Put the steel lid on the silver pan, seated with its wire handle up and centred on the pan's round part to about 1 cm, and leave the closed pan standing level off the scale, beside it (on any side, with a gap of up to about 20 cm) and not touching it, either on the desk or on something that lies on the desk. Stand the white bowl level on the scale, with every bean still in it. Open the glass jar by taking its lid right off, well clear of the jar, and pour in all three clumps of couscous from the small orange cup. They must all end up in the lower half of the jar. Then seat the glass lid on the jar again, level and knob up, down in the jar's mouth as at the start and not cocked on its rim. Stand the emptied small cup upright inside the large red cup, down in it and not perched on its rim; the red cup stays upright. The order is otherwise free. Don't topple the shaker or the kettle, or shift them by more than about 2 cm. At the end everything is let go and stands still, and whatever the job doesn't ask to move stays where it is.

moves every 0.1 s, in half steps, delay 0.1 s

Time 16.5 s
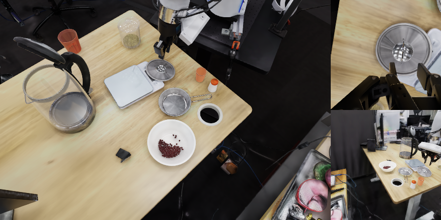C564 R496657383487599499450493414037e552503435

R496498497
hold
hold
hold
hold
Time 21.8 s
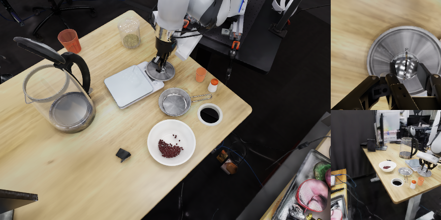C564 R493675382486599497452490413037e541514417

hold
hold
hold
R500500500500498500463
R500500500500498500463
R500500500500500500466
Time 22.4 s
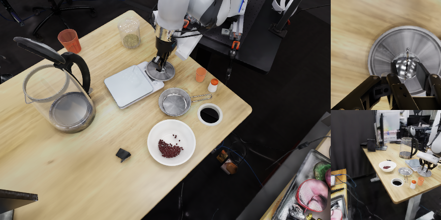C564 R493675382486599497452491413029e541514417

R500500500500500500477
R500500500500500500487
hold
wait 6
R505476495500494498497
R508452487502490498497
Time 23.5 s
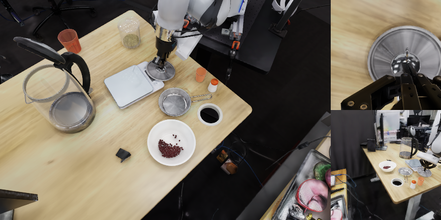C564 R493675382486599497453491412003e542514417

R519436463507474495497
R529428438510462492497
R535434419510456490497
R528442412512454492497
R512462431509464494497
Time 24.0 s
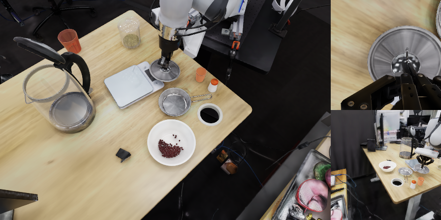C564 R499664372491600498472496404003e548509423

R510472431511464494497
R511480425511460494497
R510486435511466496497
R512492423511464494497
R513500417513462494497
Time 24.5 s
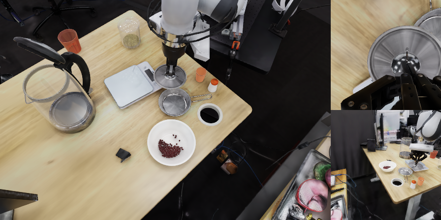C564 R502658361495600501492501400003e550508424

R507508428511468496497
R505528428511468496497
R501544437513468496497
R500552441513470496497
R497548449511476496497
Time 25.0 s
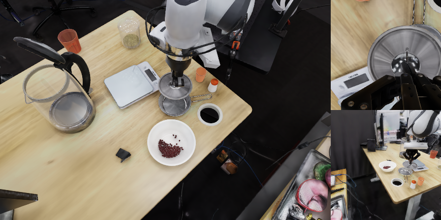C564 R506657350497600505513505401003e550510419

R493550462509482496497
R490548474509486497497
R489546482507488497497
R491544484507490497497
R490542486505492497497
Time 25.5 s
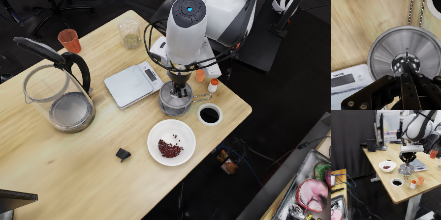C564 R507663346498600508523508403003e549514413

R491540484505492497497
R493538484505494497497
R493536484502494498497
R492530486
R492526486
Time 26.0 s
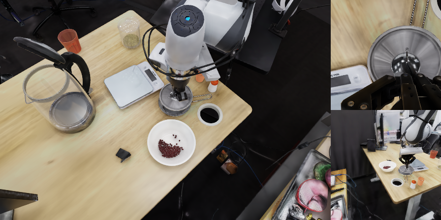C564 R507667346498599510528510404003e548517410

R490522486
R490520486
R490520486
R492520486
R492520488
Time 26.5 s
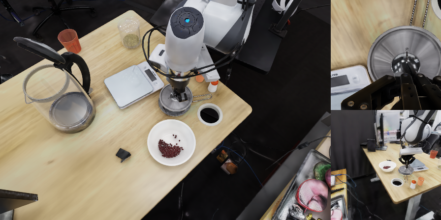C564 R507667345499600510528510405003e547518409

R493516493
R495510495
R498502498
hold
R502494500
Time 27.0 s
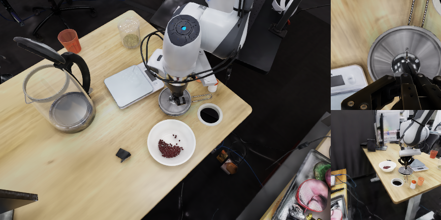C564 R506670344499599510529510405003e546520407

R502494500
R502496502
R502496502
R502496502
R501496504
R501496504
R501496504
R501496504
R501496504
R503496505
R503498505
R503498505
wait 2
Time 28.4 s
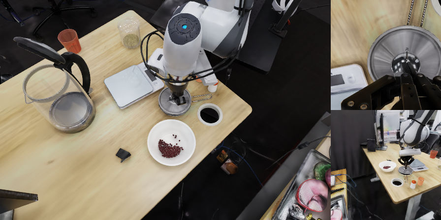C564 R506669344499599510529510405003e546519408

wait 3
R498506498
R497512495
R497516495
R499522496
R499524496
R499528496
R497524495
R497522493
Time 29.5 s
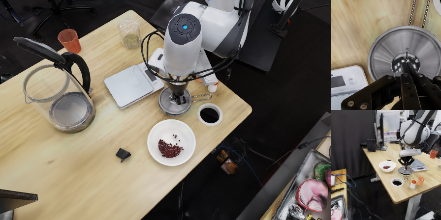C564 R506670344499599510529510405003e546519408

R497518493
R497516493
R497516493
R497516493
R497514493
R497512491
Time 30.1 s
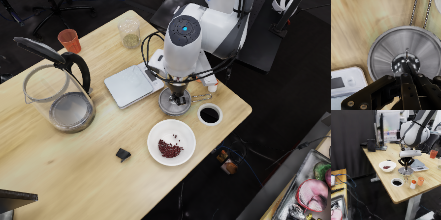C564 R506671344499599510529510405003e546520407

R497510493
R499510494
R499508494
R501506496
R500506498
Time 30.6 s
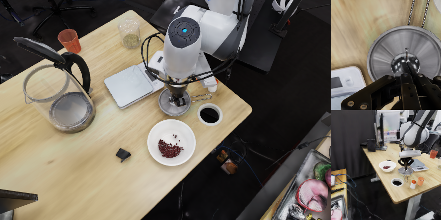C564 R506672343498600510529510405003e545521406

R502504500
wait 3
R502490500
R502480498
R502480500
R502480500
R502480500
R502480500
R502480500
R502480500
R502482502
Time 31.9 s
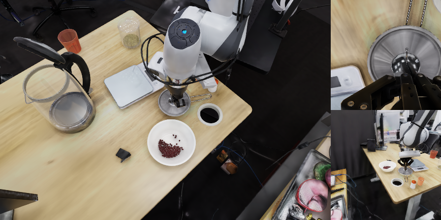C564 R506672343498600510529510405003e545521406

R504484503
R503488505
R501494504
R501500504
R501504506
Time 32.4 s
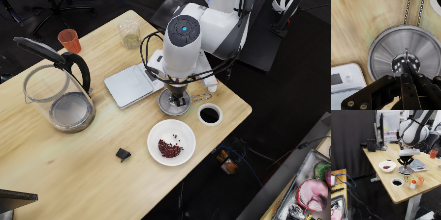C564 R506670343499599510528510405003e546520407

R501504506
R501504504
hold
hold
hold
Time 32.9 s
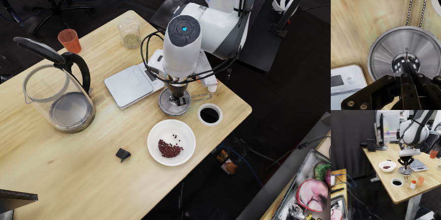C564 R506670344499599511528510405003e546520407

hold
R497502495
R497504493
R497506493
R497508495
R497510493
R497512493
R497516495
R499522496
R499522496
R497520495
R497518493
R497514491
R497514491
R497514491
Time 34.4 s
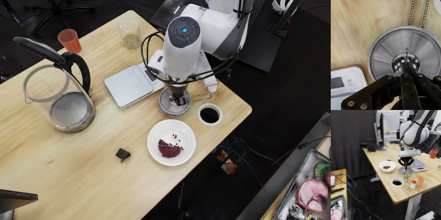C564 R506671344499599511528511405003e545520407

R497512493
R497510493
R497506493
R497506493
R499506496500500500519
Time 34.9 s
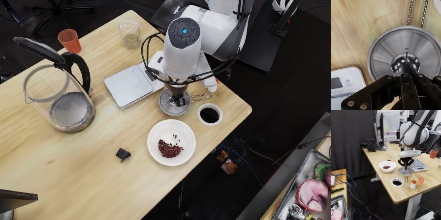C564 R506672344499599510528510405003e545521406

R499506496500500500519
R498502498502500498517
R498498498502500500508
R498494498
R500492500
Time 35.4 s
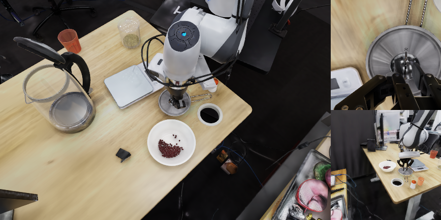C564 R506674343498600510528510405023e545522405

R501494504
R501494506
R501494506
R501494506
R501494504
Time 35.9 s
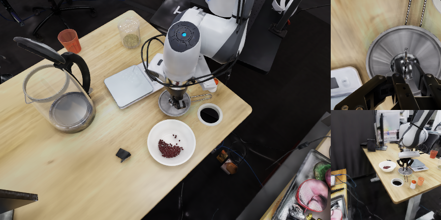C564 R506673343499599510528510405023e545522405

R502468502502498500500
R502442502502496500500
R509414475507482507500
R517396450514468513500
R527412428516464515505
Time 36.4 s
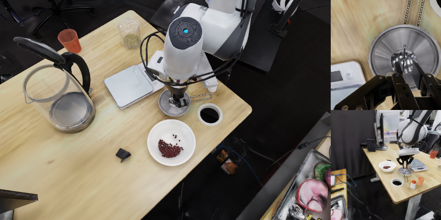C564 R506665340496599514534515407023e548520407

R532438414516464515505
R527468415516468515500
R519492414516470515505
R514508409516470515505
R511518406516470513500
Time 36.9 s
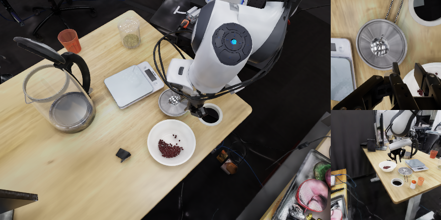C564 R514653327485597520550525417031e554519405

R514524401516468513505
R516526397516466513505
R516526397516466513500
R517528395518464511500
R516530399516464511500
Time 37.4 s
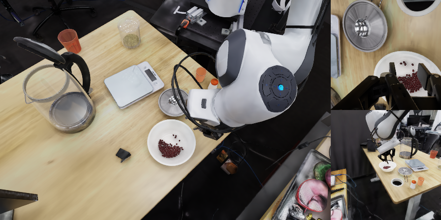C564 R519654310471592526561538431038e559531394

R513532407515468509500
R508532420513472506500
R504530432511476506500
R500528441509480504500
R501524451508482503500
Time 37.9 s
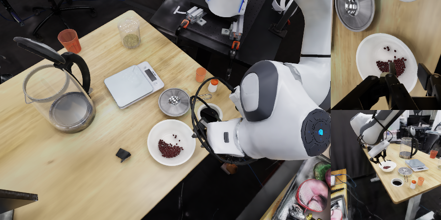C564 R523656298462588528568547443038e562542387

R500524457508484501500
R498522463506484501500
R500522465506486501500
R499522469506486501500
R501522470506486501500
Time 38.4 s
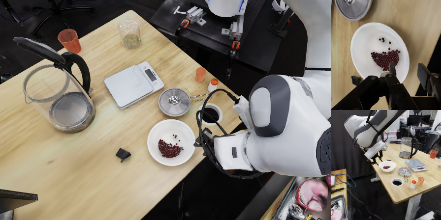C564 R524656293459587528570549448038e563548384

R501522474504488501500
R498520479504490499500
R495520485504492499500
R494518489502492498500
R494518491502492498500
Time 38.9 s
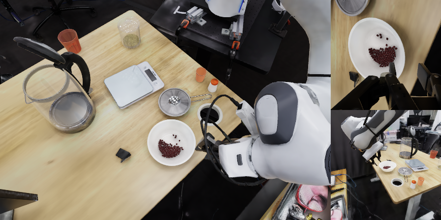C564 R525657290457586528570551450038e564552382

R493518493502494498500
R495516493502494498500
R497512493
R497508495
hold
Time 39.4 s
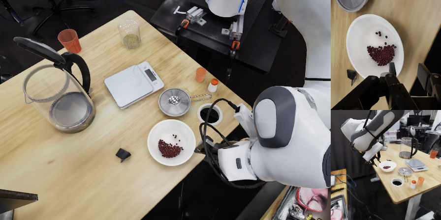C564 R524659290456585528572552454038e564554381

hold
hold
R502496502
R504498503
R502498502
R501498504
R501498504
R499498504
R501498504
R501498504
R501498504
R501498504
R501498504
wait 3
R490520510
R481538515
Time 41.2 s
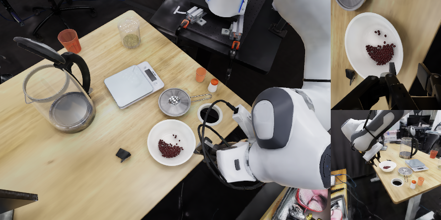C564 R524660289457586528572551454038e563555381

R473550515
R474544508
R473544501
R476542498494500499500
R479540494494500499500
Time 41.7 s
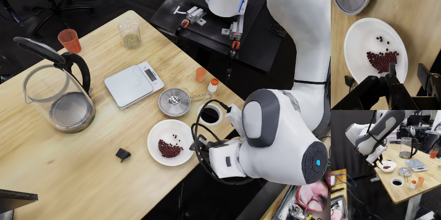C564 R521665293457585530572552455038e562555381

R479538492494500501500
R481536491494500501500
R481534491494500501500
R481534491494500501500
R481534491494502501500
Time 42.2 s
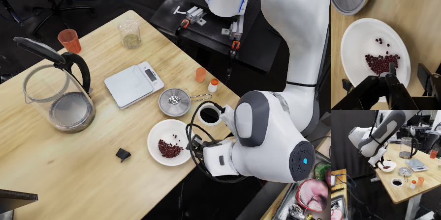C564 R519669295457585530573552455038e561556381

R484530489492502501500
R486524487492502501500
R488520486494500501500
R490516486494500501500
R491516484494500501500
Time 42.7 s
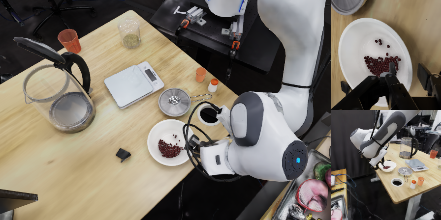C564 R518671296458585530573552455038e560557381

R491516484494500501500
R492514488
R494510491
R497506493
R499500494
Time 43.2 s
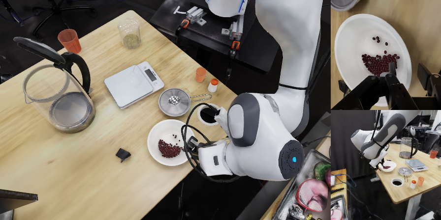C564 R517673294457586528572551454038e560558380

R499498494
R501498494
R501498496
hold
hold
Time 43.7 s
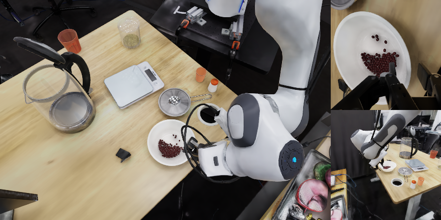C564 R517673294457586527572551453038e560558380

hold
hold
hold
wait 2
R500498502500502500463
R500498502502502500463
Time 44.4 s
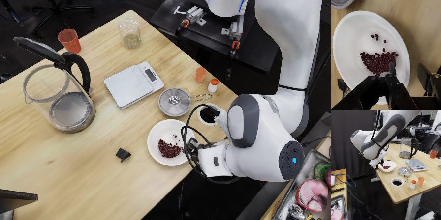C564 R517673293457586527572551453035e560558380

R500498502502502500465
R500500502500500500475
R502500500500500500486
R502502500500500500495
R502502500500500500495
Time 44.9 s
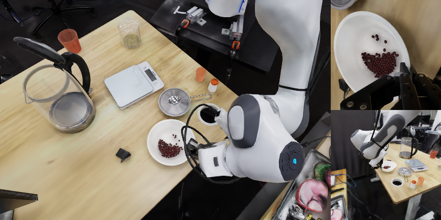C564 R516673294457586528572551453005e560557381

R502502500500500500495
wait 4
R500476502
R499450504
R483416529
R466382553
R451378579
R446388596
R449406605
R464434589501494496495
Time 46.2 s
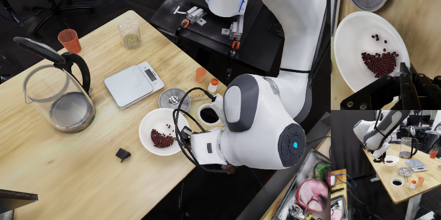C564 R508658301456585529570552451005e558545385

R466448589501492496495
R463454591501492496495
R458452596499492496495
R465456581499492496495
R463456583499492496495
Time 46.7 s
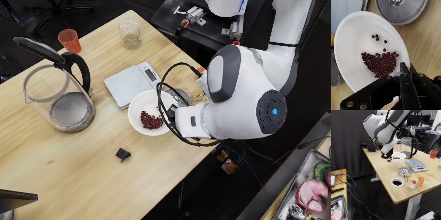C564 R500653313457585530570553451005e556533392

R462458587499492496495
R457460594499492496495
R465466581497492495495
R463470583497492495495
R462474587497492495495
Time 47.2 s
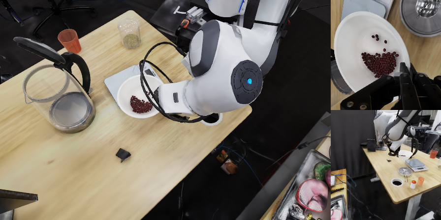C564 R492650326457585530570553451005e554526399

R457478594497492495495
R467480580497492495495
R467490580497492495495
R467498580497492495495
R462506585497492495495
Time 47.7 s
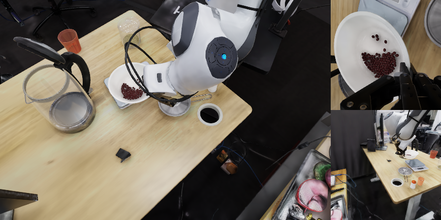C564 R484650337457585530570553451005e551521404

R471502572497492495495
R477516563497492495495
R483526552497492495495
R488532545496492497495
R487534538496494497495
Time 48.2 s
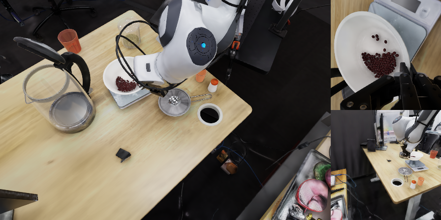C564 R478656348457585530571552452005e549520405

R489528528496496497495
R493526519
R496522511
R499518506
R499516504
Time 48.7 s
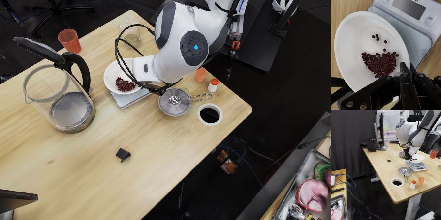C564 R476663352458586530572551453005e547523404

R497512504
R497512504
R495510503
R494506501
R494504501
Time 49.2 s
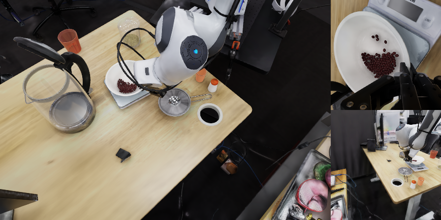C564 R477666352458586530572551453005e547524402

R494504501
R494504501
R494504501
R496504501
R499504504
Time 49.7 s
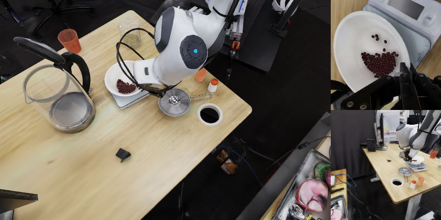C564 R476666352457586528572551453005e546524402

R503504505
R505502507
R505502507
R505502507
R505502507500500500525
R505502507500500500525
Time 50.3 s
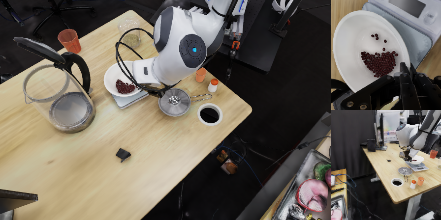C564 R475666352457586528572551453006e546524402

R505502507500500500524
R506500503500500500514
R504496499
R503494496
R503494496
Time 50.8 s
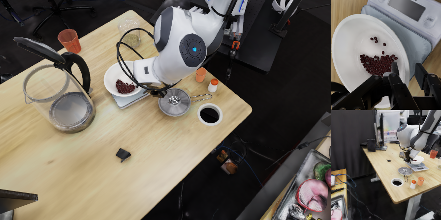C564 R476667353457586528572551453031e546524402

R503494496
R503494496
R503494496
R502494498
R500494498
R509476494
R518458489
R533422488499504494500
R544392492498508487500
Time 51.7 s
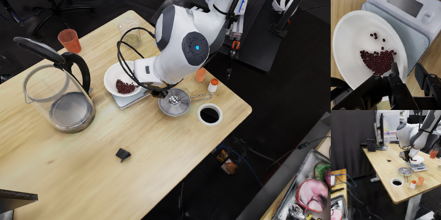C564 R477664351457586526572551453031e547522404

R542372518495512481500
R536364547494512475500
R520390579493510472500
R508418601493510472500
R503442608494508475500
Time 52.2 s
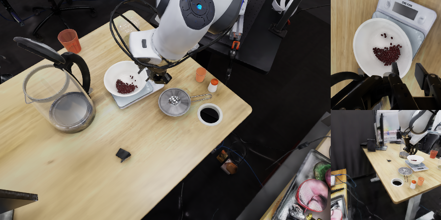C564 R480643352465590525572543445031e550511418

R501464610496508477508
R499476608494506477508
R495482605494506477507
R490488602492506478500
R484492599492506478500
